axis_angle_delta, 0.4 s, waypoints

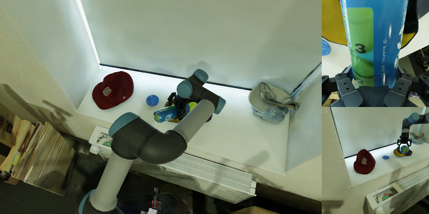R 596 -214 102, -28 49 -83, -87 -49 0, 70. Camera 5 -172 1293, 46 1 -89, 0 -100 -2

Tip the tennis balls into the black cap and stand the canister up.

position: -1.7 3.1 0.7; rotation: 0.58 -0.78 0.22 0.1; gripper: 3.1
